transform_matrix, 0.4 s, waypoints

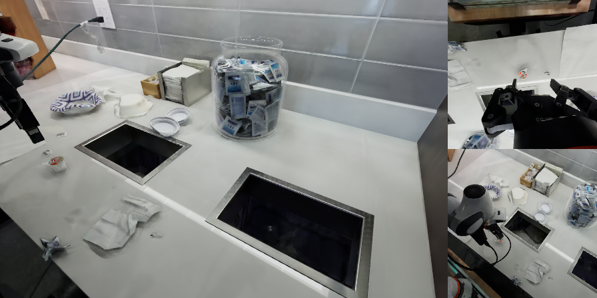R 331 36 101, 0 1 -100, 5 100 1, 88. Camera 245 -575 381, 64 46 -61, 58 -82 -1
matrix: -0.999 0.052 0.000 0.331 0.052 0.999 0.014 0.036 0.001 0.014 -1.000 0.101; gripper: 0.088

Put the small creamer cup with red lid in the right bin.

matrix: -0.999 0.035 -0.001 0.338 0.035 0.999 0.002 0.010 0.001 0.002 -1.000 0.052
